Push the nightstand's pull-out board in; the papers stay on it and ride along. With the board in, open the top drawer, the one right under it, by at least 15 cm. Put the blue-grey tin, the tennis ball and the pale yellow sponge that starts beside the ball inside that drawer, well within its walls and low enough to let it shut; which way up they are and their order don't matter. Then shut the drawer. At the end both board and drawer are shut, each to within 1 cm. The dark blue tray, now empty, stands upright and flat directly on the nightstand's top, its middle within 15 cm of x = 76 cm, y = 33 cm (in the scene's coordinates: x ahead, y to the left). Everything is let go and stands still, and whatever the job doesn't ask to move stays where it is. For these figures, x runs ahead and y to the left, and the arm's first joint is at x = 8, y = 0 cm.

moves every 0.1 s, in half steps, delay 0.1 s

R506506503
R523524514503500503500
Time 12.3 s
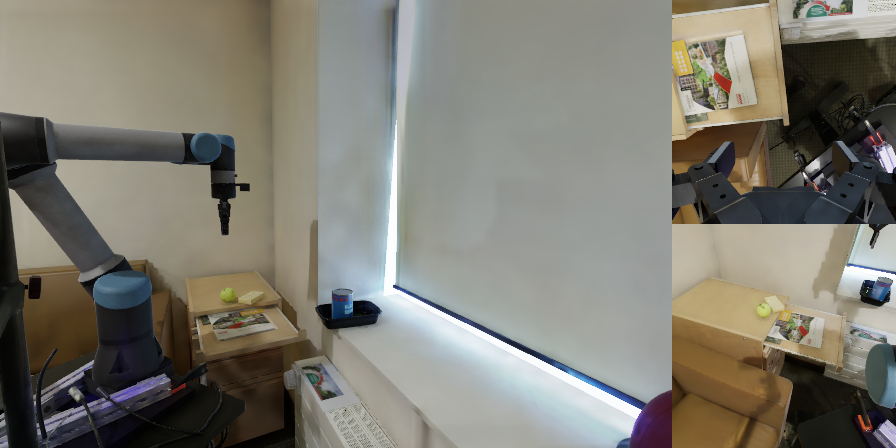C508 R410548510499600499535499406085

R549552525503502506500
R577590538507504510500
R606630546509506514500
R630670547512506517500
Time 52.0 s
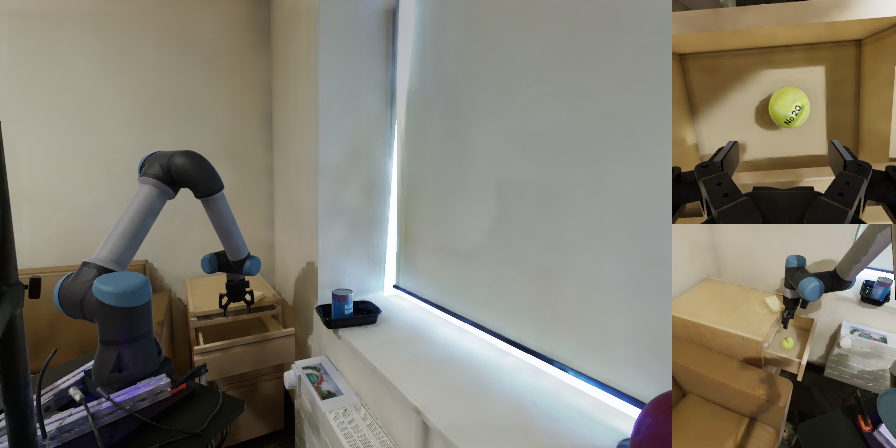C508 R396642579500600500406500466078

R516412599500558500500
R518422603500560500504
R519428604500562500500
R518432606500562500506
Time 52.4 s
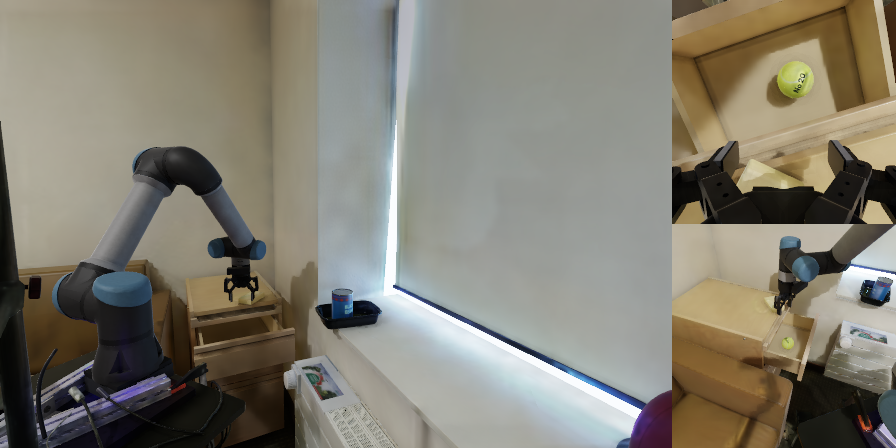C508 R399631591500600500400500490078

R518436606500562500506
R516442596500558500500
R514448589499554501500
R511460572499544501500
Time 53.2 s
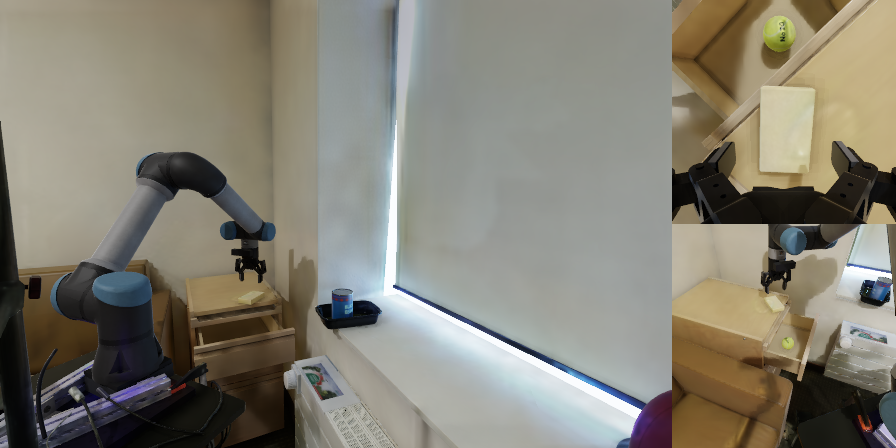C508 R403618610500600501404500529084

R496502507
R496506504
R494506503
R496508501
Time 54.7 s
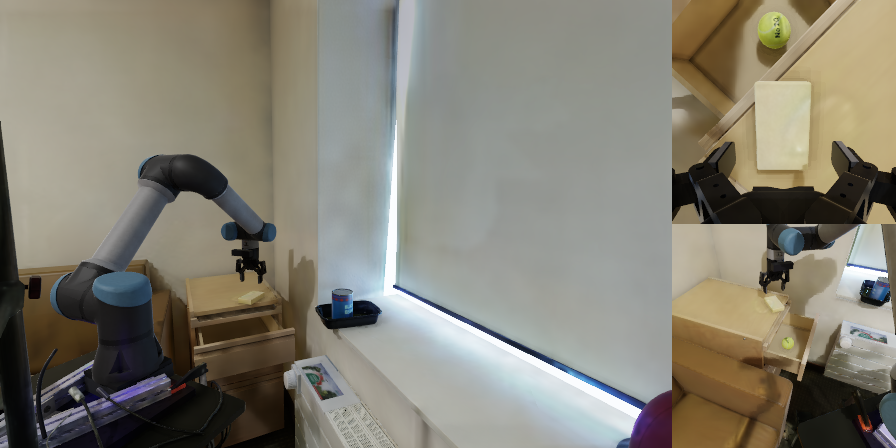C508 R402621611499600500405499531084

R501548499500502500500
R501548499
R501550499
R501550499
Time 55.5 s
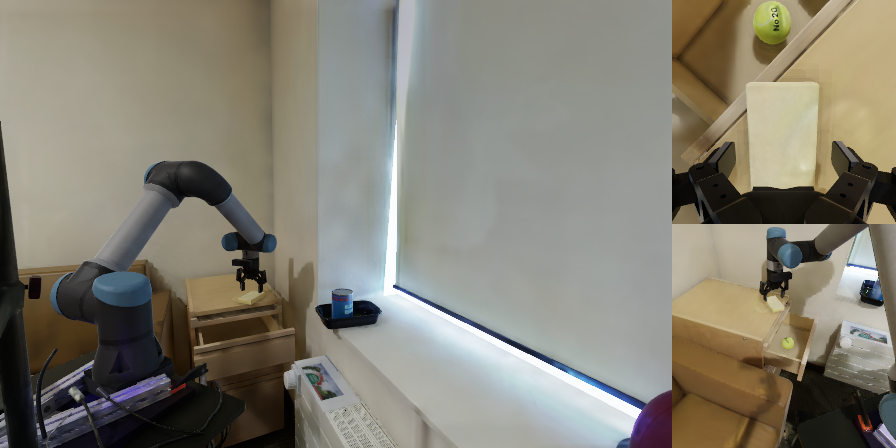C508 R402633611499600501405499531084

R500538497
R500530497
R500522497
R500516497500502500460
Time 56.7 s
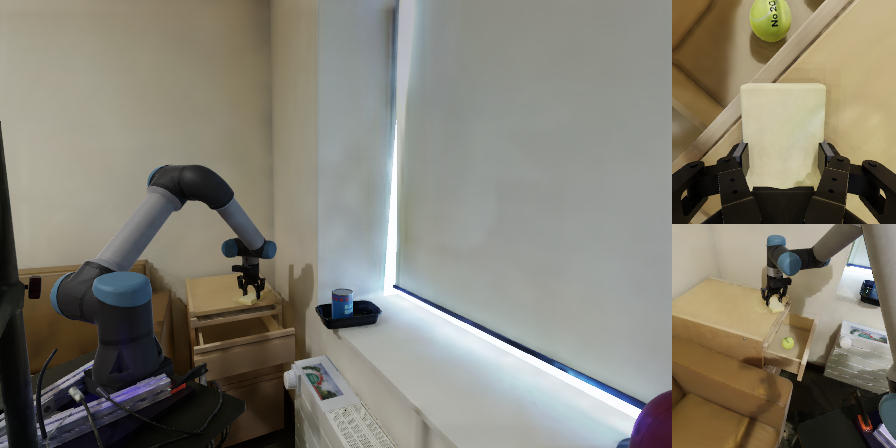C508 R402638611500600501405499532055

hold
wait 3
R500484500
R500468500
R505442489500494500490
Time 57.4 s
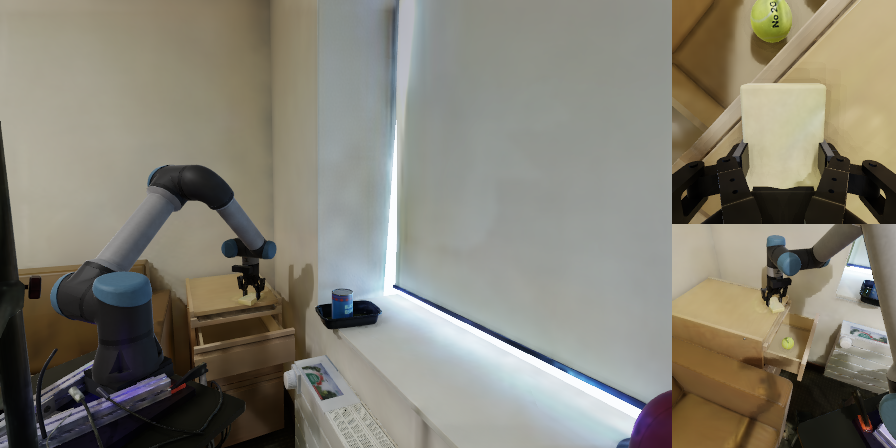C508 R402638611500600500405500532055

R512418479500490500490
R530402449501478501490
R545394419501468501490
R556390396503460500490
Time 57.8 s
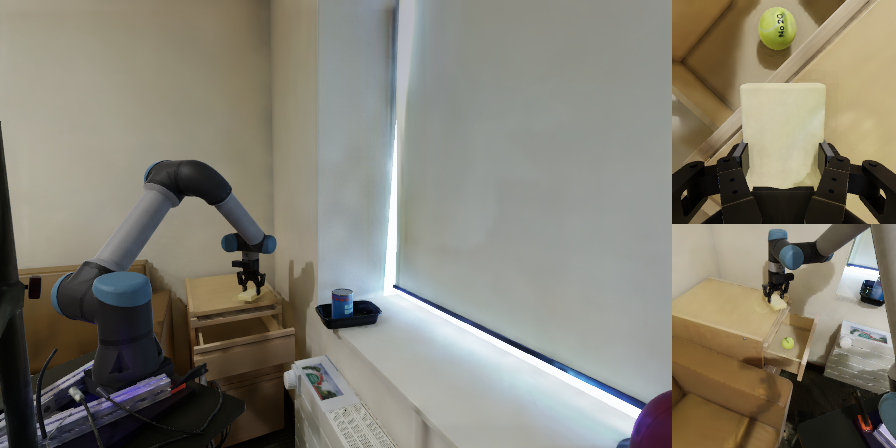C508 R404631608500600500404500528055

R564390379503454500490
R567392370501452499490
R552416400501462499490
R553418399501462499490
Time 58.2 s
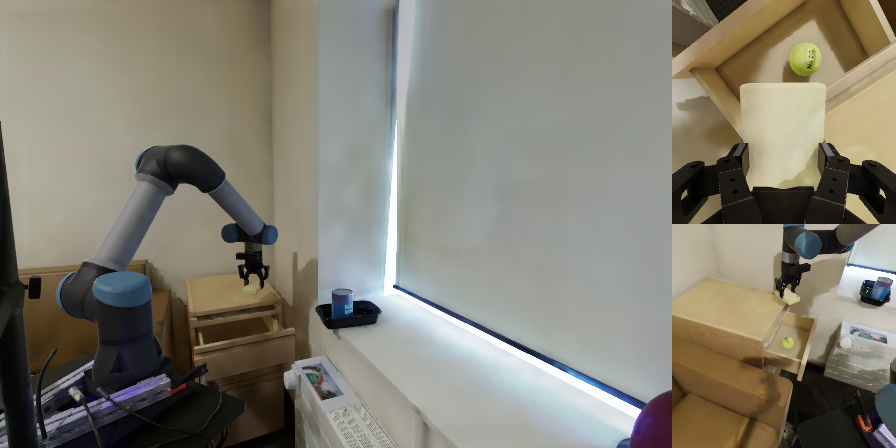C508 R412618592499600500400499508055

R549424406501464499490
R551422404501464499490
R545430416501468499490
R540438427501472499490
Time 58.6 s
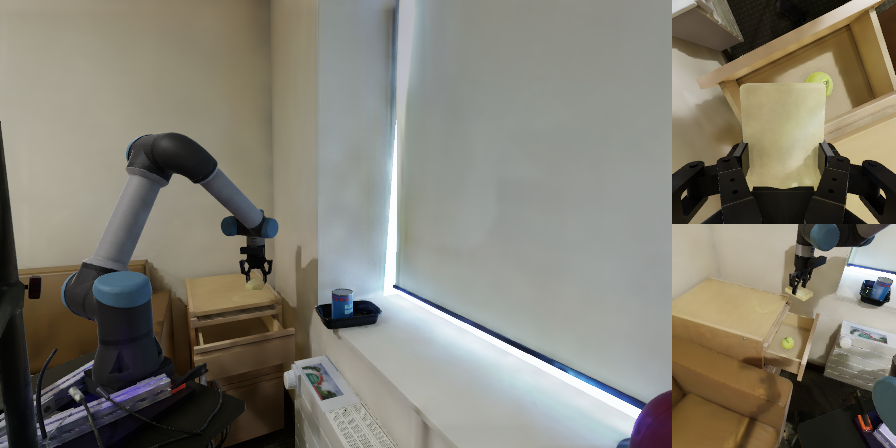C508 R417610581499600500400499493055

R529454450501482499490
R519468469500488500490
R512478481500494500490
R507486490
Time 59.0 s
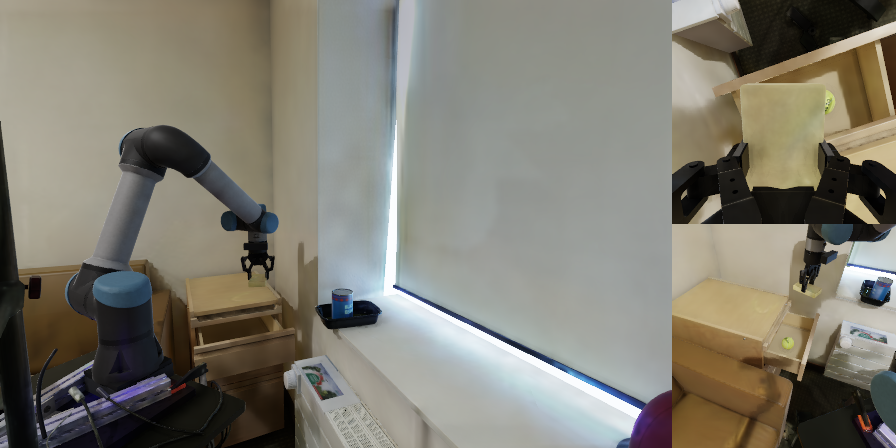C508 R420605575499600500401499486055

R504488496
R504490499
R503492500
R501494501
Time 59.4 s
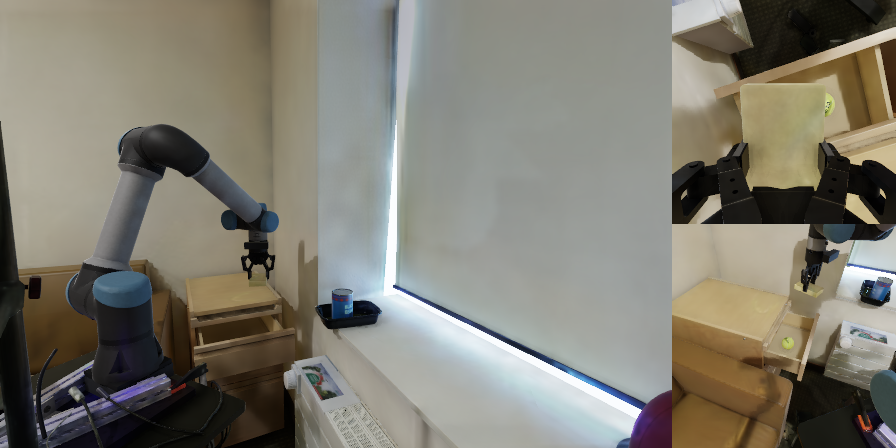C508 R421604574499600499401499485055

R501496501
hold
hold
hold
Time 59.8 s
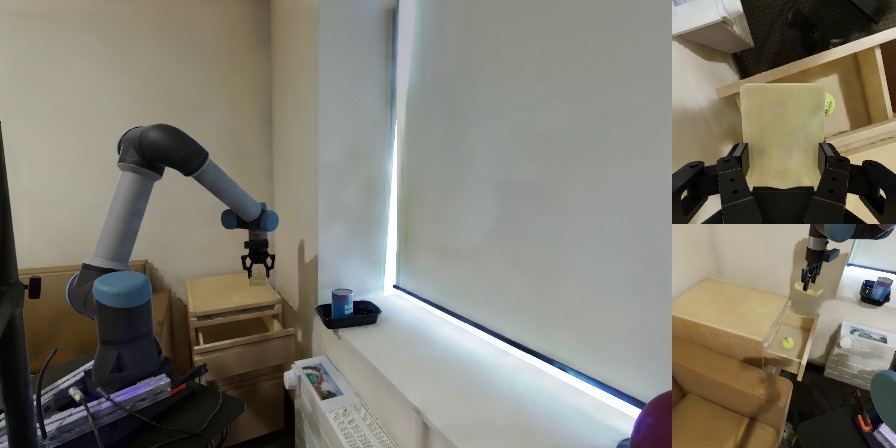C508 R421604574499600500401499485055

hold
R503518506500498500490
R509564520500492500490
R516632535500484500490
R519710546500476500490
R515782548500468500490
R508738535500472500490
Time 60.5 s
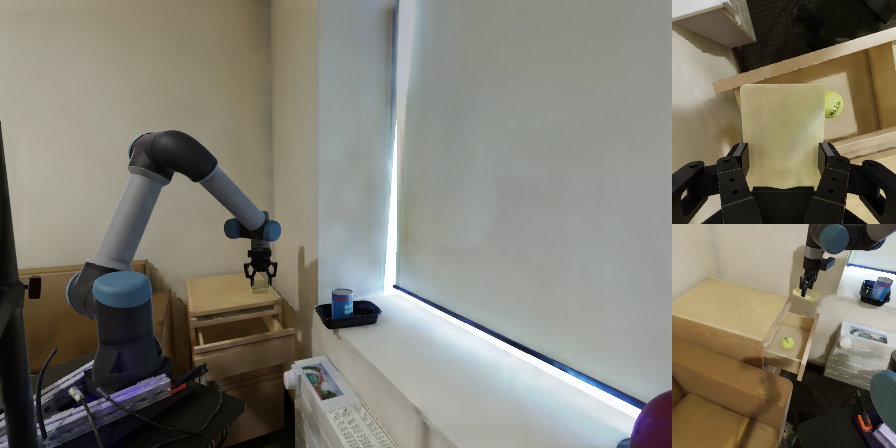C508 R423621579500600500402500479055

R496772521500468500490
R493700510500476500490
R484732496500474500490
R476744482500472500490
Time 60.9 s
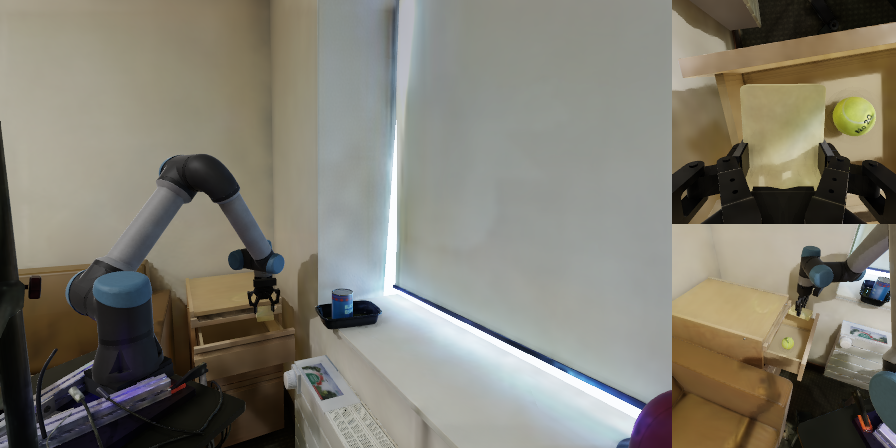C508 R423649581500600500405500467055

R476698482500478500490
R473692474500478500490
R474650475499482501490
R478608479499488501490
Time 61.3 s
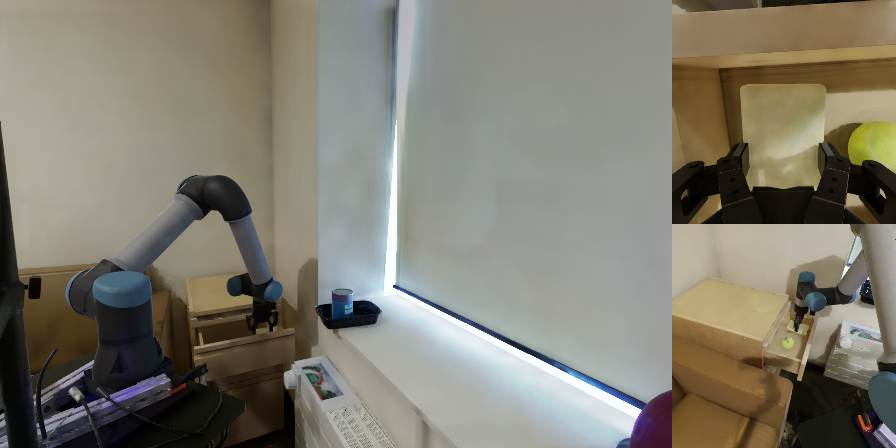C508 R421674579500600500409500459055

R484570485499492501490
R489540492
R491522495
R494514497
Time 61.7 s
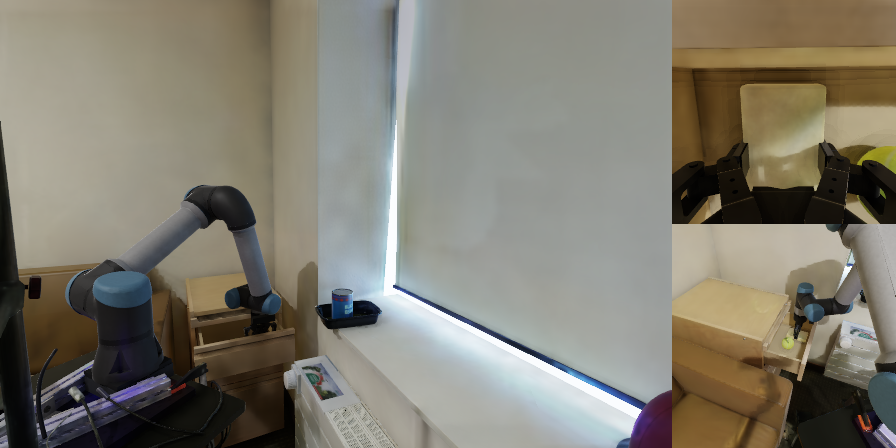C508 R420681578500600500410500456055

R494510497
R496508499
R496504499
hold
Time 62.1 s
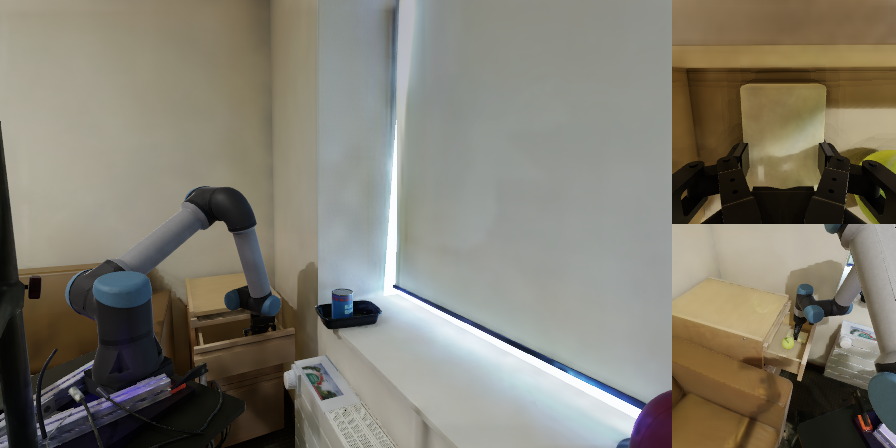C508 R419682577499600500410499455055

hold
hold
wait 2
R500498500500500500523
R500498500500500500524
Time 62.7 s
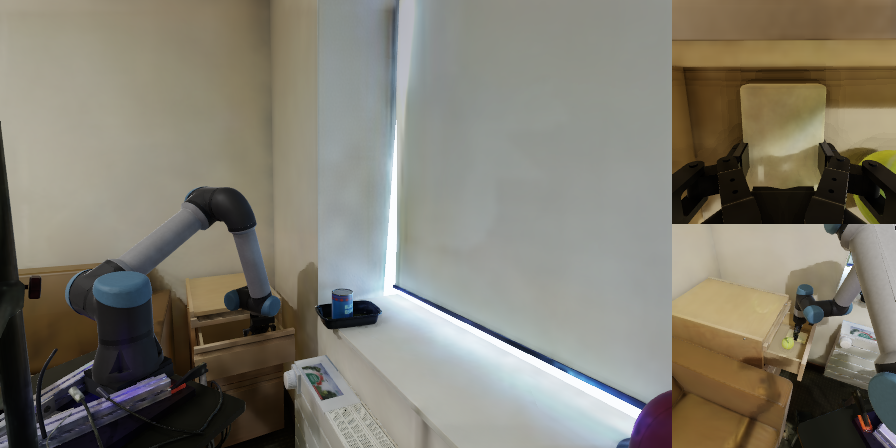C508 R419682577499600500411499455055

R500498500500500500523
R500498500500500500523
R500498500500500500523
R500498500500500500508
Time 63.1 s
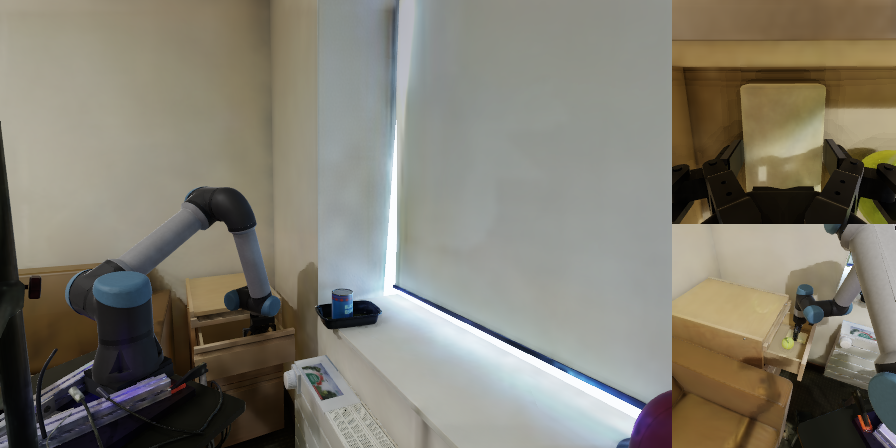C508 R419682577499600500411499455078

hold
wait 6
R500468500
R500436500
R501392499
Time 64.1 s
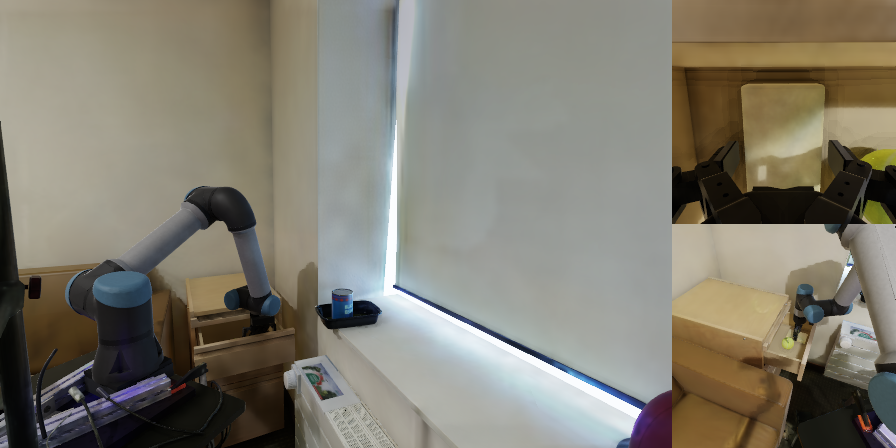C508 R419680577499600500411499455078

R504358499
R517338486500496500500
R531328474500494500500
R556336451500488500500
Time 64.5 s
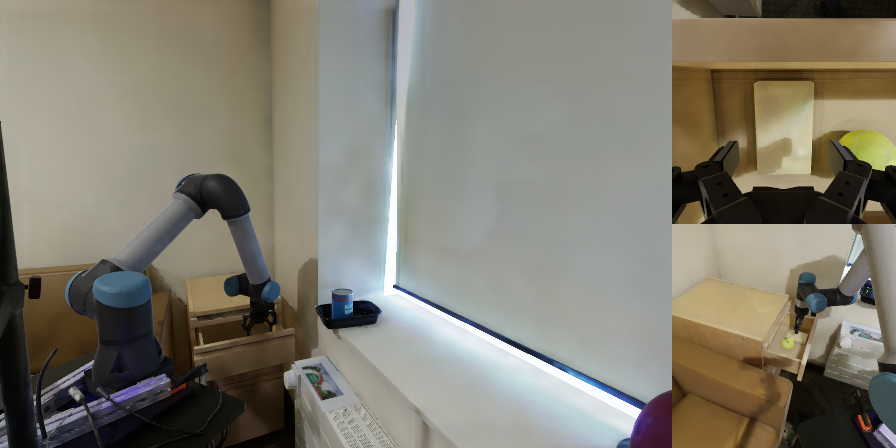C508 R420663577499600500411499455078

R575346434500484500500
R564388442500488500500
R578400431500484500500
R588408423500482500500
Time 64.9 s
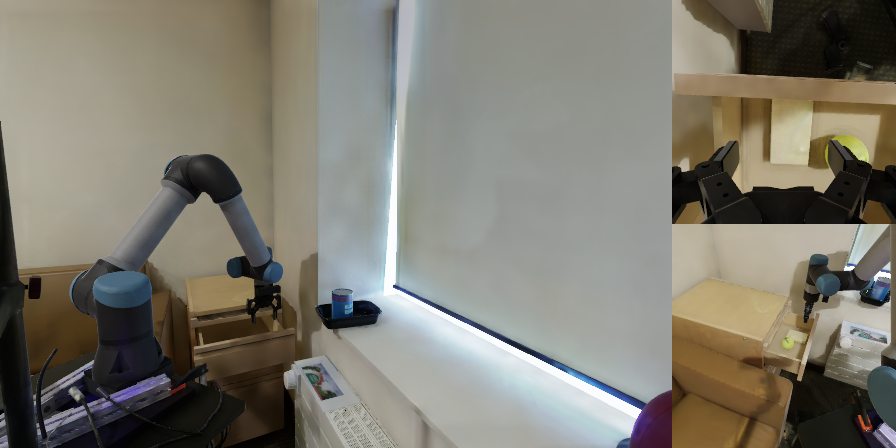C508 R428646570499600500414499449078

R602404412500480500500
R613400403500478500500
R589422422500482500500
R593422420500482500500
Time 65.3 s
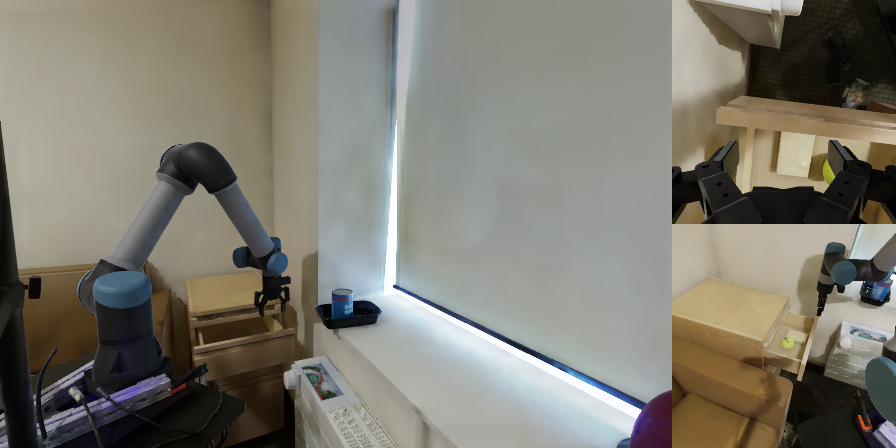C508 R440635560499600500418499442078

R596418418500482500500
R610410414500480500500
R620404410500478500500
R595424430500482500500
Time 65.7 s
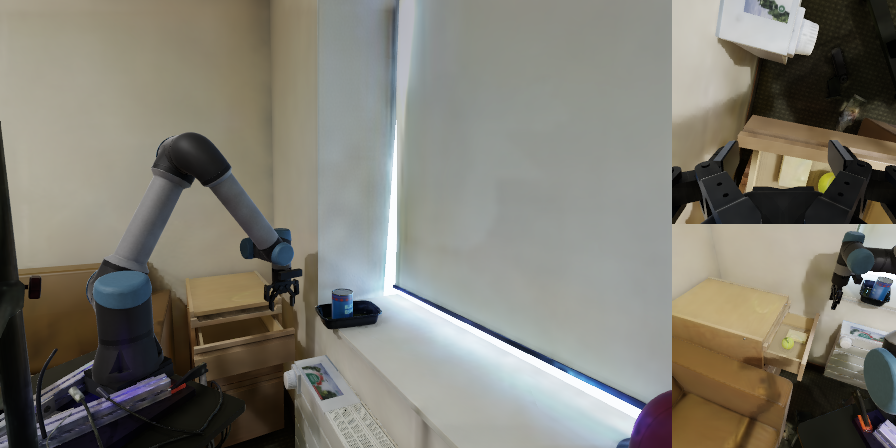C508 R451625551499600500423499436078

R603422433500482500500
R612418436500482500500
R626410433500480500505
R637404430501480499505
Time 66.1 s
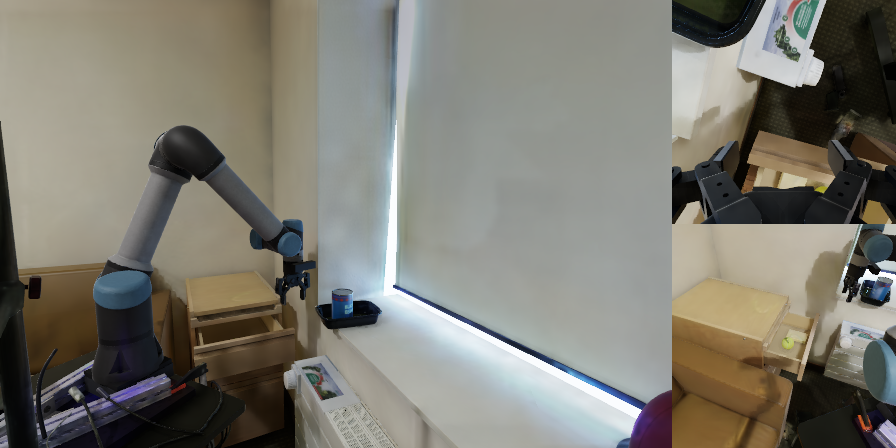C508 R464615542499600500429499430078

R609424444501484499505
R612422444501484499505
R618420444500484500500
R629410438500482500500
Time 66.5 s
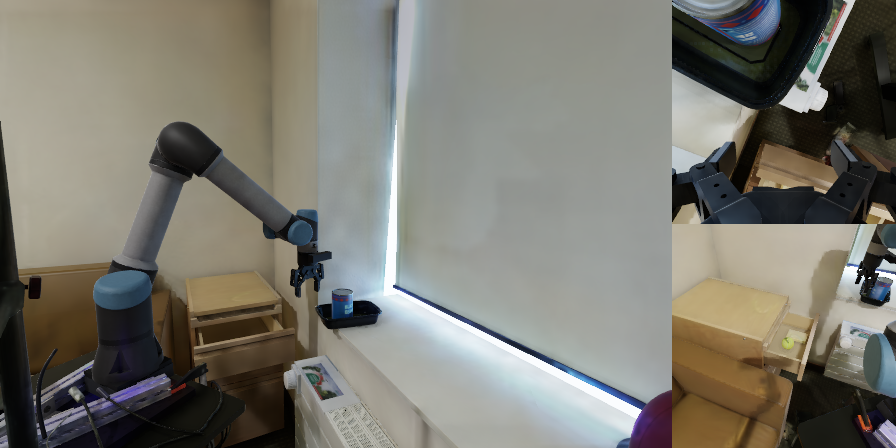C508 R476607536499600500433499425083

R640404432500480500500
R611424446500484500500
R604428450500486500500
R597434451500486500500
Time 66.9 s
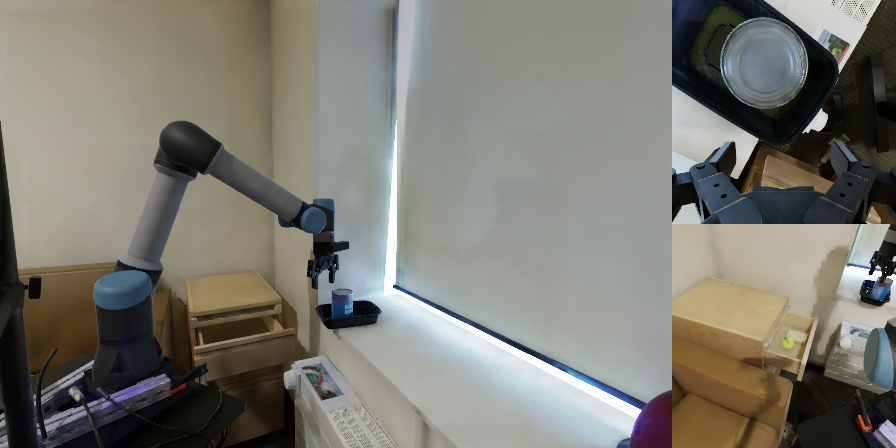C508 R491596529499600500439499421083

R587444459500488500500
R578452462500488500500
R556468473500492500500
R536482482
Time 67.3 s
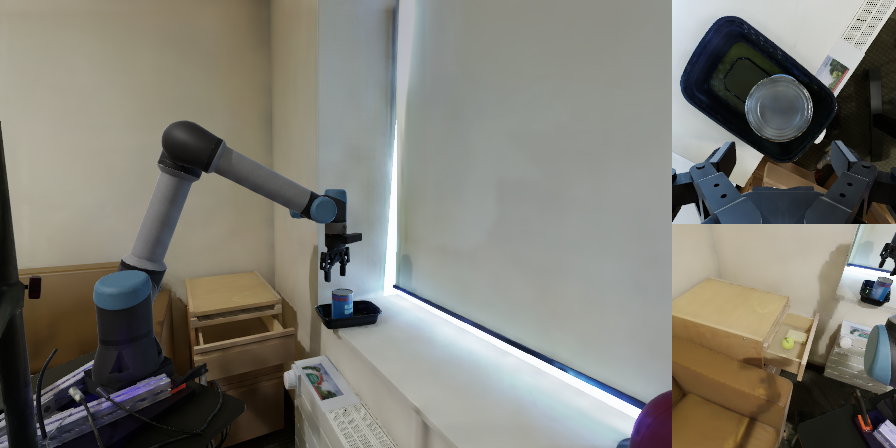C508 R502588524499600500444500417083

R522492488
R513498493
R508502497
R506504497
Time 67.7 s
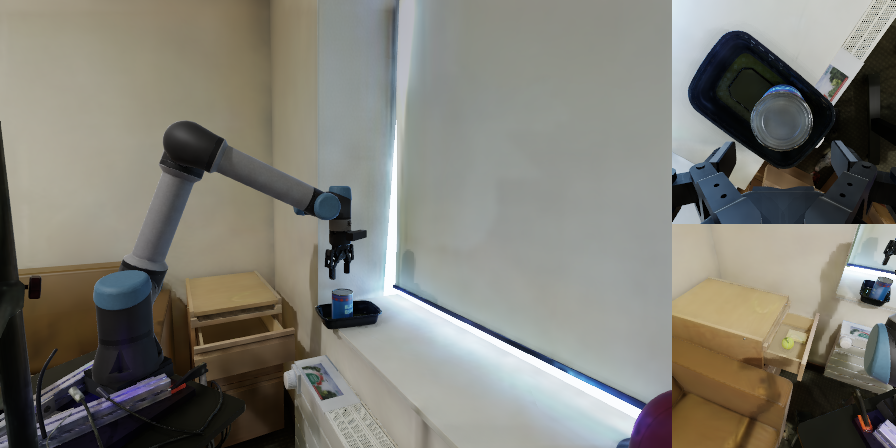C508 R504587523499600500445500416083

R504504499
R504504499
hold
hold
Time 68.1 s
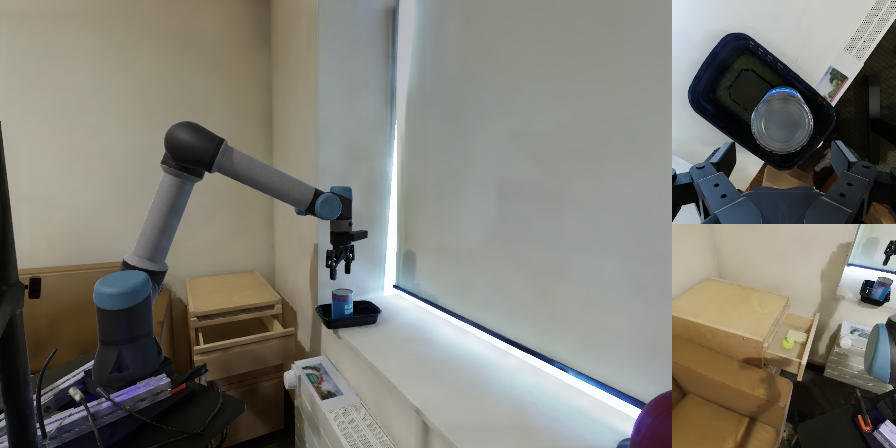C508 R505587522499600500445499417083

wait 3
R500510500
R503522500
R504534499
R506544497
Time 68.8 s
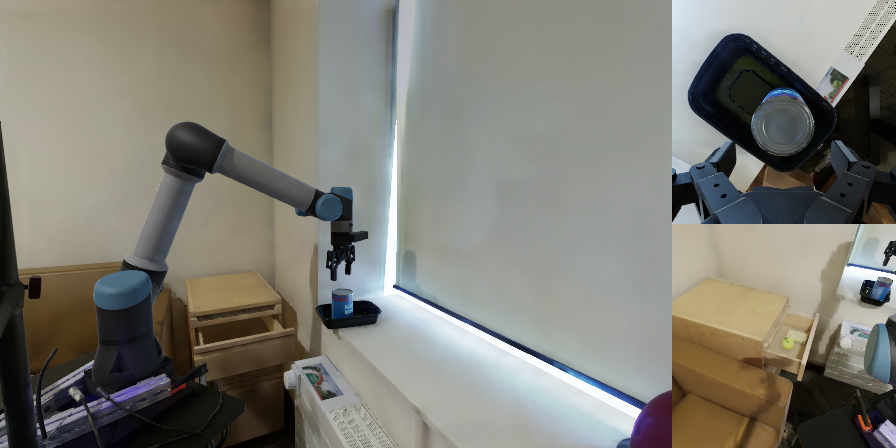C508 R505589522499600500445500417083

R507548496
R504542496
R504542496
R503544497
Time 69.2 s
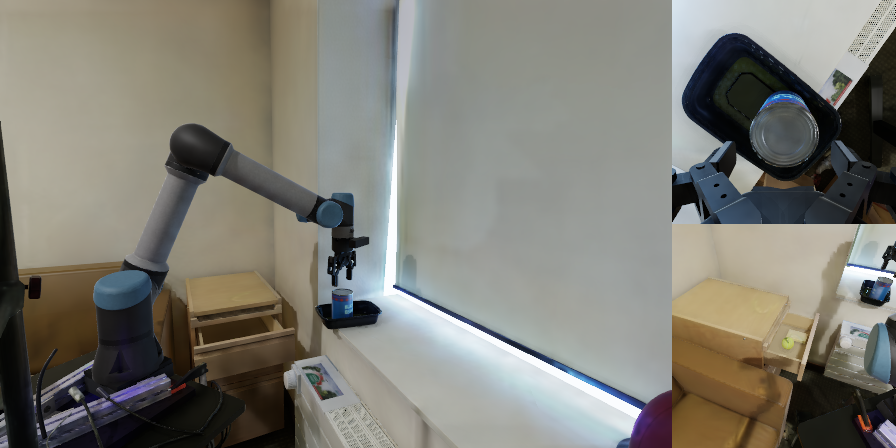C508 R506594522499600500445500417083

R500548497
R500550497
R500552497
R500544497
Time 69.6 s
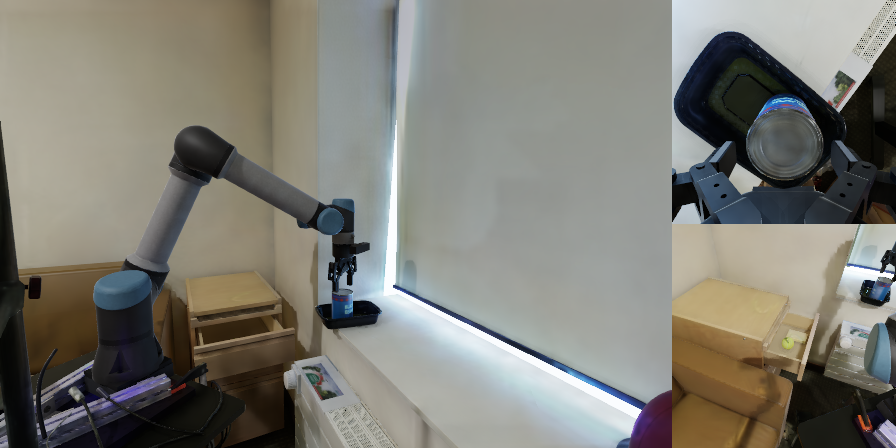C508 R507599522499600500445500417083

R499538499
R499534499
R499526499
R499522499
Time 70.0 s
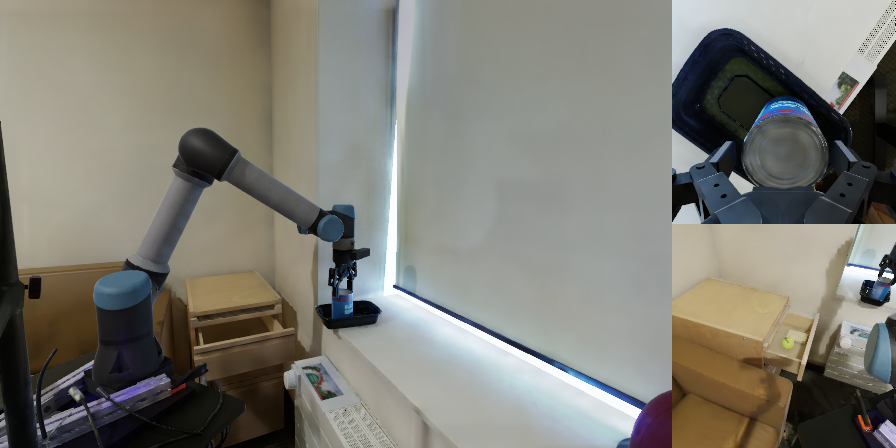C508 R507603522499600500445500417083

R497514500500500500460
R496510499500500500460
R496506499500500500460
R496506499
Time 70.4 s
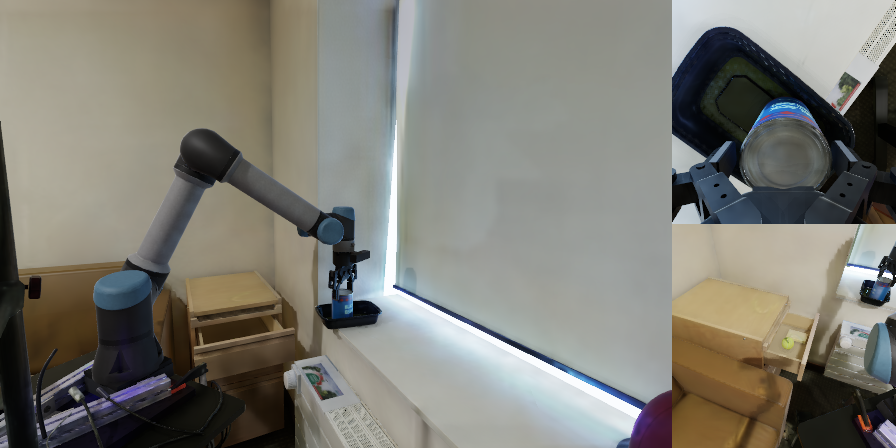C508 R507604522499600500445500417073

R497504500500500500460
R496498499500500500460
R496498499500500500460
R496498499500500500460
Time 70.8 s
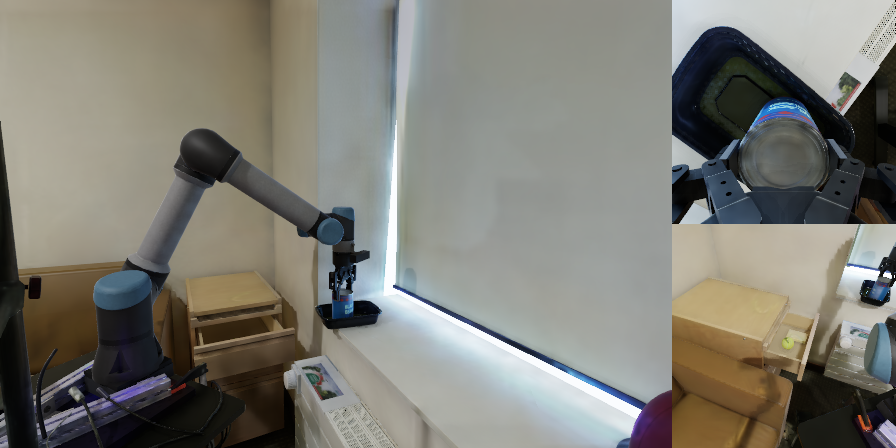C508 R507604522500600500445500417071

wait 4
R497482500
R497468500
R497436500
R500408500
R479378499500496500490
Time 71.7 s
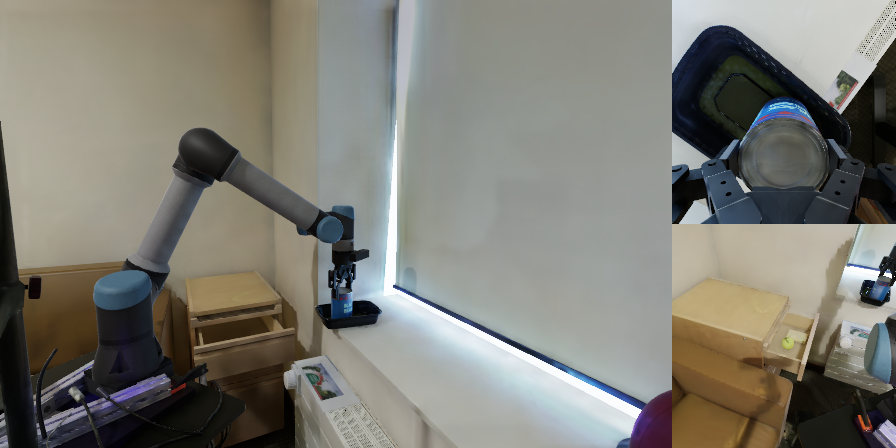C508 R506601521499600500445499417071

R459358499501492499490
R424360499501484499490
R394366498500478497490
R383382498500476497490
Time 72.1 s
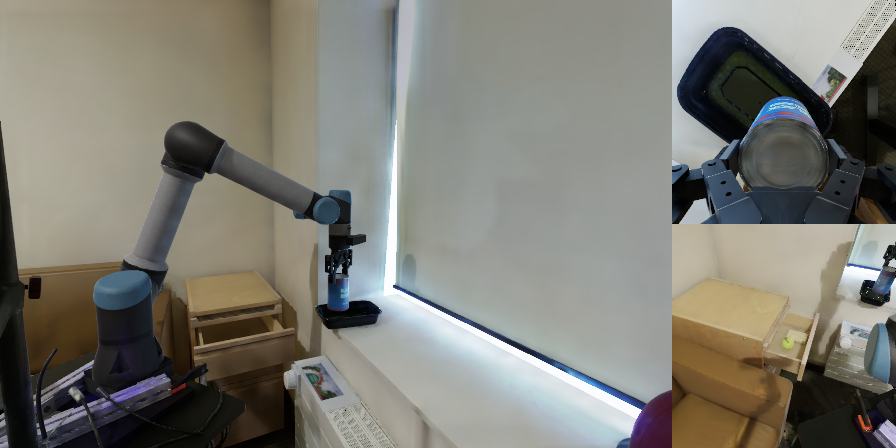C508 R500586521498600500448499414071

R378398497500474497490
R395418496501478499490
R411434497501482499490
R439454497501488499490
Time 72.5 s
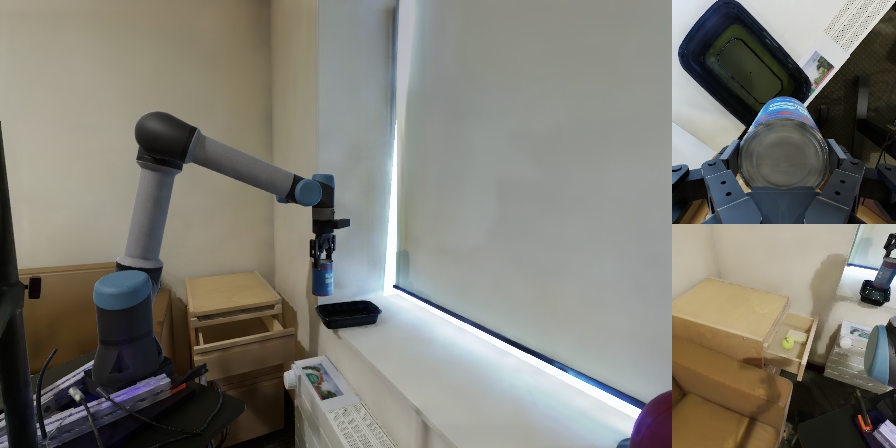C508 R488576521499600500456499410071

R460468498500492500490
R477478500
R487486502
R493488502
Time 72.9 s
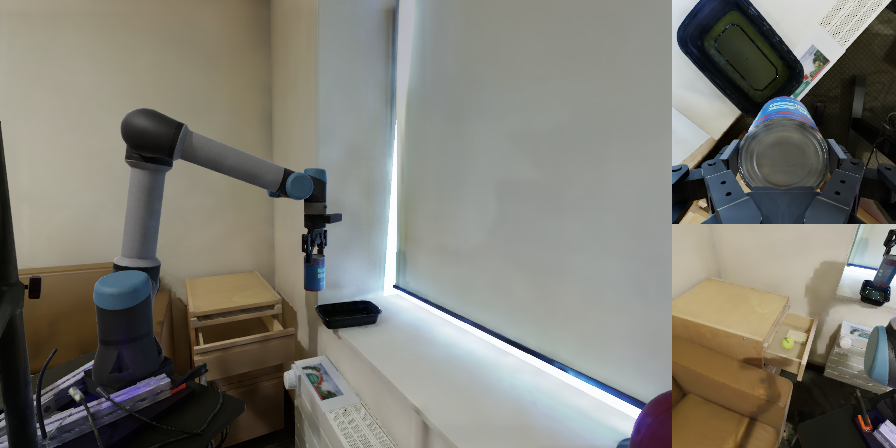C508 R482573520498600500460499409071

R496490501
R499490501
R499492501
R501496501
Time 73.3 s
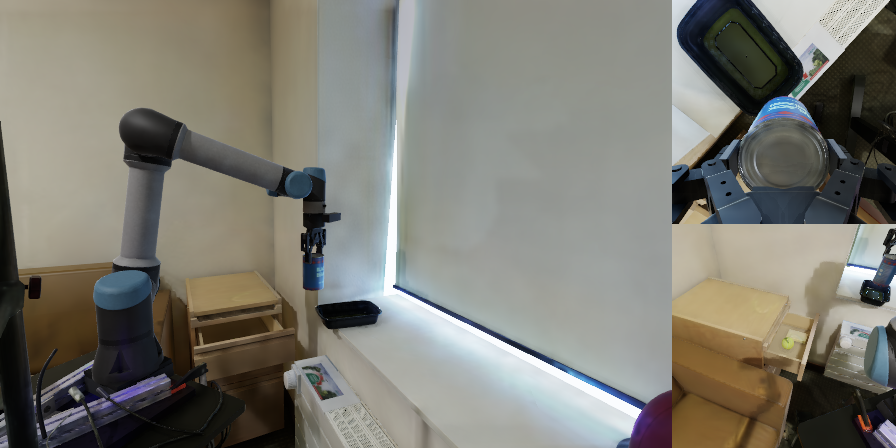C508 R482572520498600500460499408071

hold
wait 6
R490514513
R460548550
R413596602
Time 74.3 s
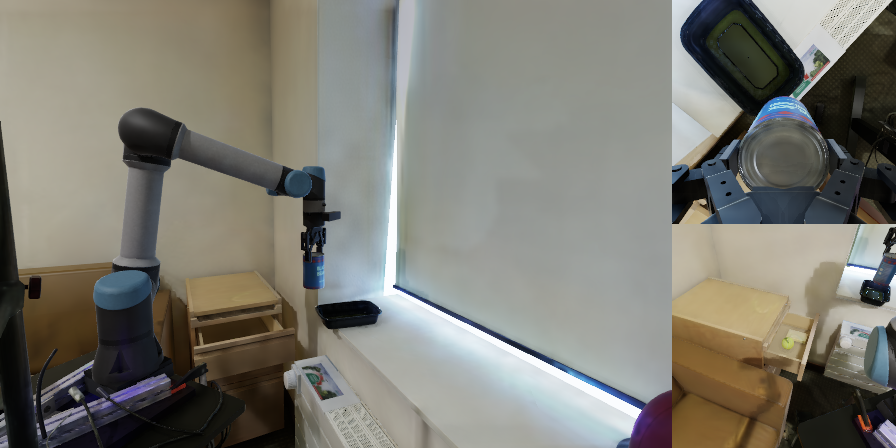C508 R482572521499600500460500408071

R346654654
R360636634
R299672654
R341632611
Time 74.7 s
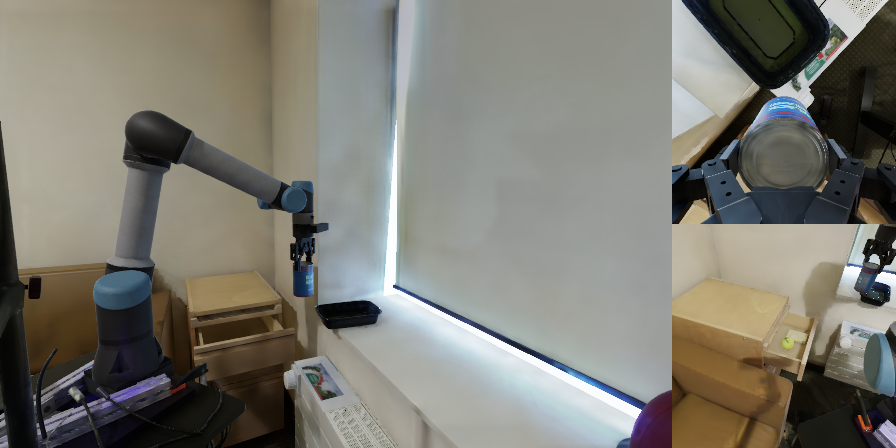C508 R467587538500600500460500408071

R276666620
R321628585
R254660588
R304624559
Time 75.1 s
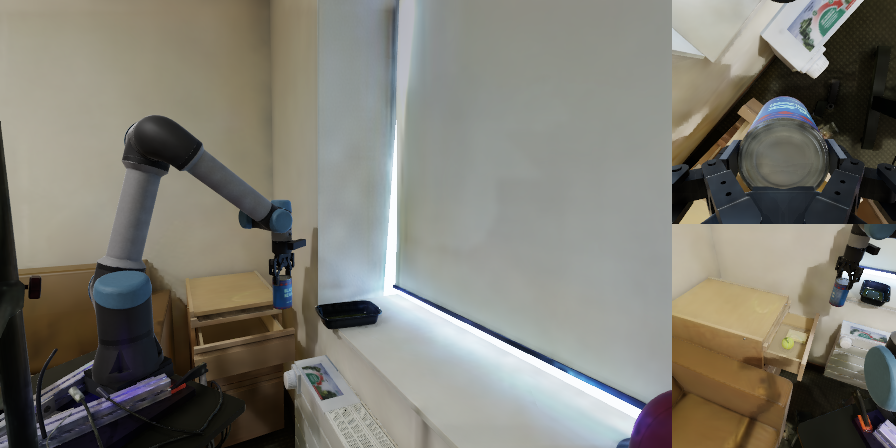C508 R444604552500600500460500408071

R246650550
R303614529
R258630514
R315598502
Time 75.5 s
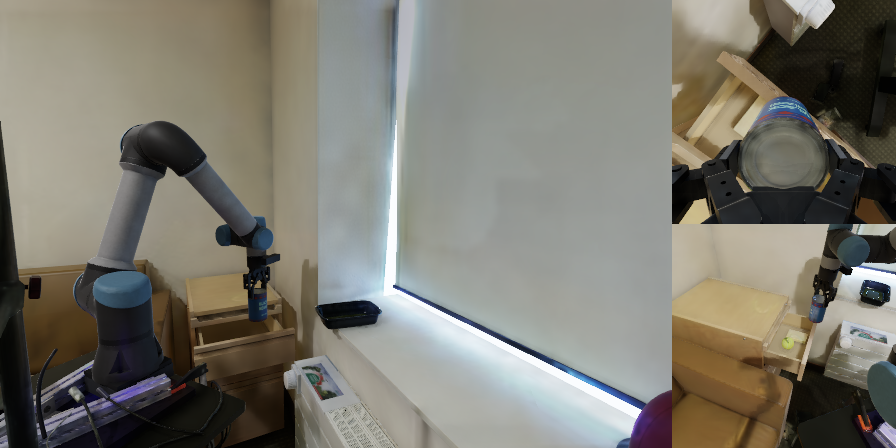C508 R421618558500600500460500408071

R290606487
R296598473
R323584468
R371562470
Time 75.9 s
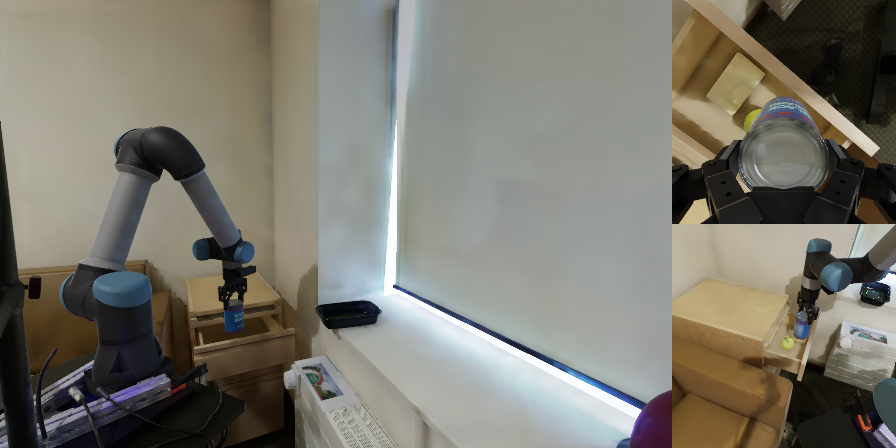C508 R393631557499600500460500408071

R419538477
R454522484
R477512489
R486508492
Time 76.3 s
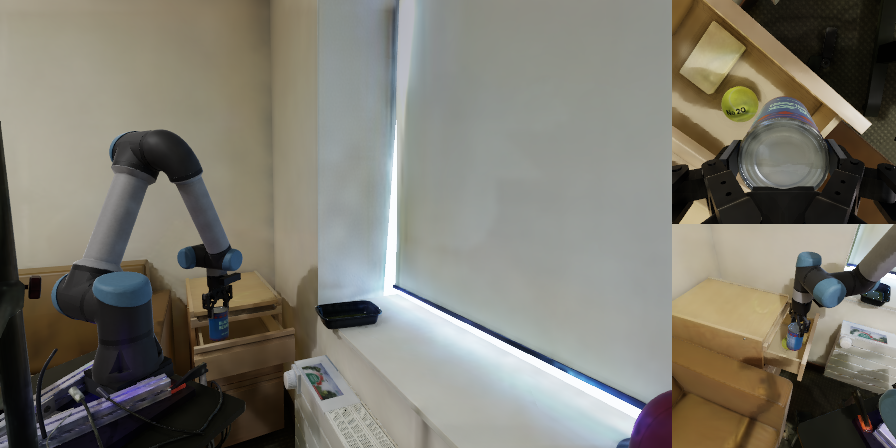C508 R384635555499600500460500408071

R491506492
R494506494
R496504496
hold
